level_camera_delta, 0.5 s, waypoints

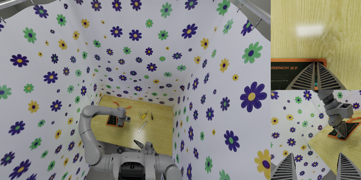R -50 1109 232, -86 30 42, 52 57 64, 119. L -169 1274 488, -9 100 1, -16 0 -99, 3. Camera 1293, -1 79 62, 100 1 0

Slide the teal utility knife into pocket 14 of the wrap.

R500500500500500500500 L520469500502493498521
